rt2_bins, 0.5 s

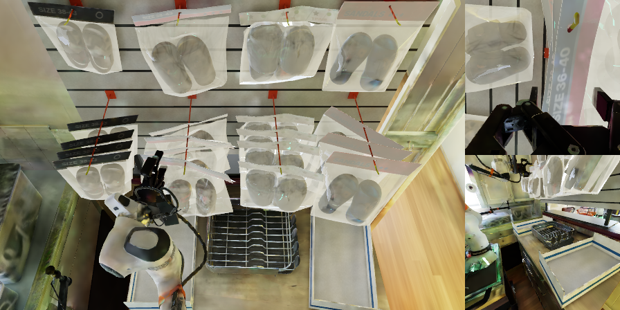R 581 227 660, 97 -22 1, 0 -2 -100, 64. Camera -16 2 1504, 59 2 -80, 3 -100 0

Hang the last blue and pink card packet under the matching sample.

0 91 133 134 128 128 128 61
